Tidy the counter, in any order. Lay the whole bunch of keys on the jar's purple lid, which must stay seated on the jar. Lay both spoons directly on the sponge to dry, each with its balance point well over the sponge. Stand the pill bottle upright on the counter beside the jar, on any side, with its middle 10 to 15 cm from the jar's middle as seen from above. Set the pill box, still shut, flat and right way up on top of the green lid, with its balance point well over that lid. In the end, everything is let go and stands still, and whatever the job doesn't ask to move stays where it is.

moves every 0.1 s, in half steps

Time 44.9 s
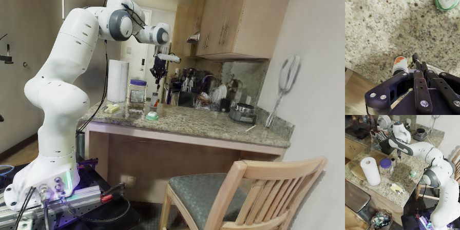C517 R482546553502600501419502441004e432483442

R413414557496558505497
R412464559496556505497
R412502559496556505497
R414522553496548505497
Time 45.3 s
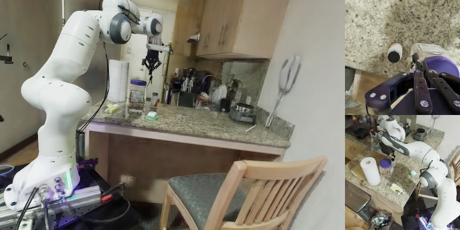C517 R466535561501600502404501471004e429486448

R419524547497540503497
R422518539497526503497
R424512538497514501497
R429510536497506501497
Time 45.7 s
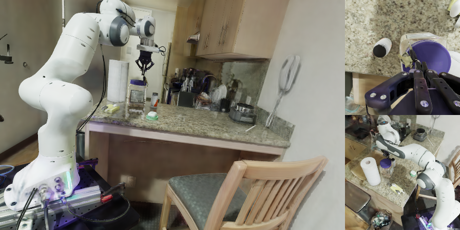C517 R454538567500600501401500484004e426488451

R434510533
R447510527
R457510523
R468508516
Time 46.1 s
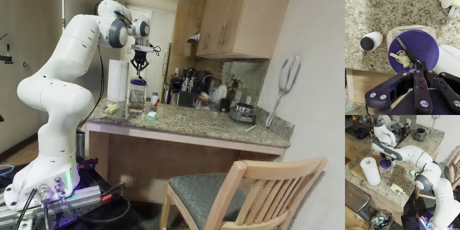C517 R446539571500600502401500485004e424490454

R477508511
R485506505
R490506503
R494504500
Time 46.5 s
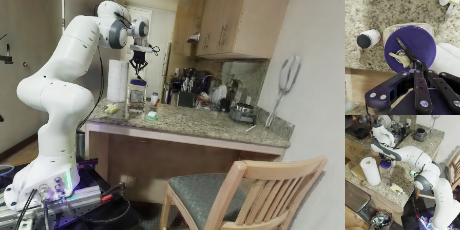C517 R444539573500600502401500485004e424490455

R494504498
R494504498
R494504498
R496504500
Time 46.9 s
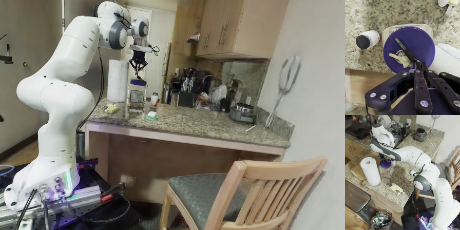C517 R443539572500600501401500485004e423491455

R497504501
hold
hold
hold
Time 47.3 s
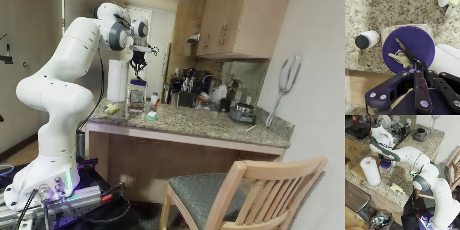C517 R443540573500600500401500485004e423492457

hold
hold
hold
hold
R499500497499500502533
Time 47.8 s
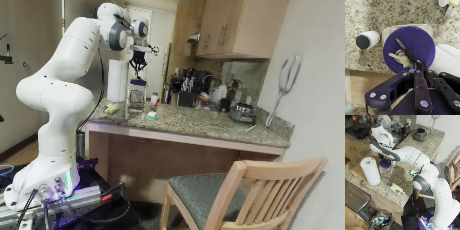C517 R443540573500600500401500485005e423492457

R499498497499500502533
R498498499499500502530
R500498500500500500522
R499484502500500500513
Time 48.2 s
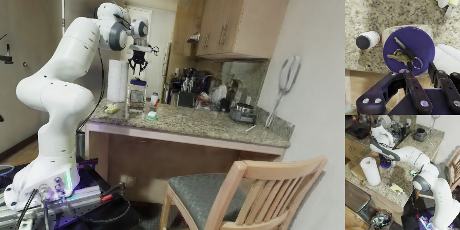C517 R443539572500600499401500485034e423492457

R499470502
R499440502
R500418506
R501420509
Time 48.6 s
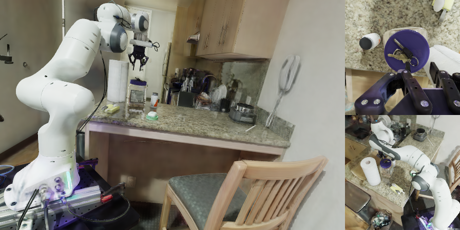C517 R443530570499600498401499485037e423495459

R503432516
R506458519509500499500
R508480520510500497500
R509496516
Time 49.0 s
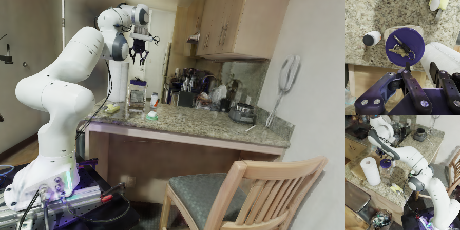C517 R442523571499600501401499485037e424503466

R508502512
R507504509
R509502505
R508500503e501512509
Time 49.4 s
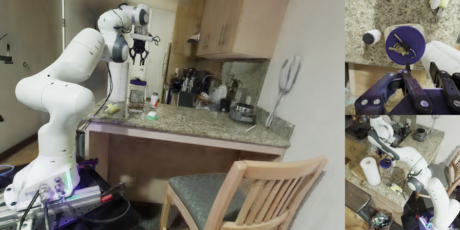C517 R442523572499600501401500485037e424504466

R508500503e502512507
R505500504e501512509
Re498514510
R497496503e493518512
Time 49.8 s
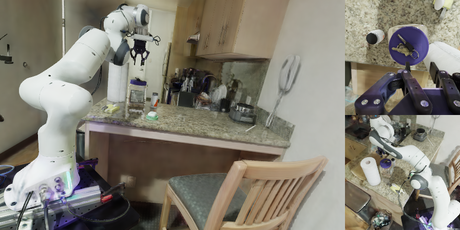C517 R444523572502600501401502484037e425503466

R494498504e487522517
Re485522518
R504498500502506507500e483520517
R509500499500508511500
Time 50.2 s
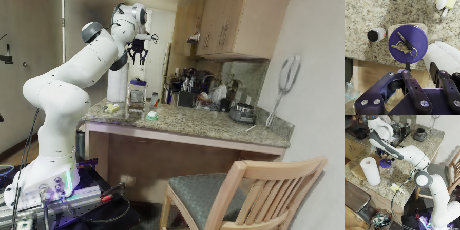C517 R443523572505600502402505482037e425505467

R510504497500508513500
R501504496498506510500
R495500496498504506500
R493494495
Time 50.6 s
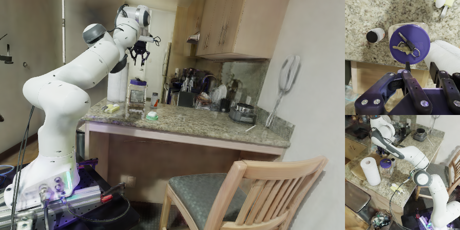C517 R444524573501600502401501484037e425506468

R491492495
R493492495
R494494498
R496496499
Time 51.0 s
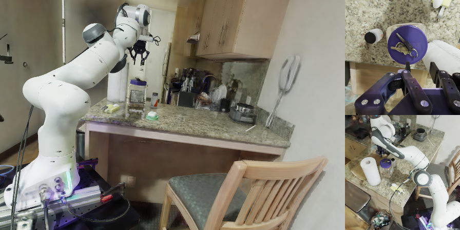C517 R443523572500600502401500485037e425506468

hold
hold
hold
R504500500
R504500500
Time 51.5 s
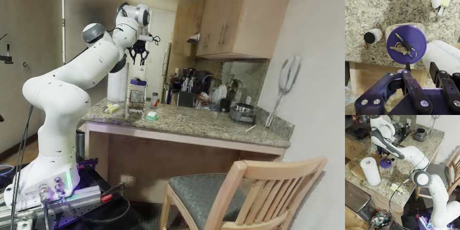C517 R443523572500600502401500486037e424506468

hold
hold
hold
hold
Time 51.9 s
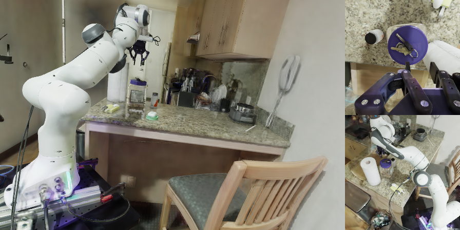C517 R443524572501600502401501486037e424506468

R498496499
hold
hold
hold
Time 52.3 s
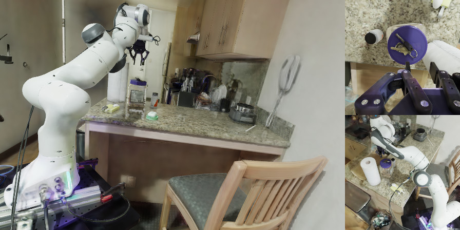C517 R443523572500600502401501486037e424506468

hold
hold
hold
hold
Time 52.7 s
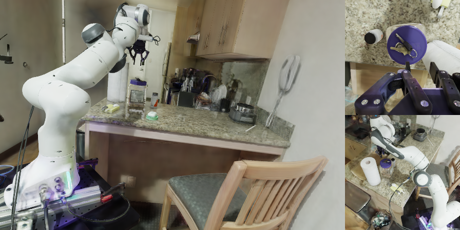C517 R443523572500600502401501486037e424506468

hold
hold
hold
hold
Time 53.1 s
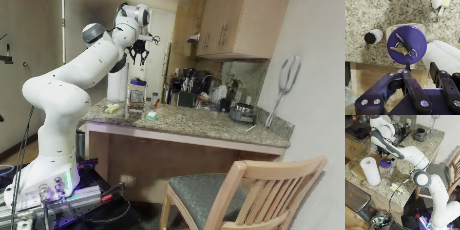C517 R443523572500600502401501486037e424506468

hold
hold
hold
hold
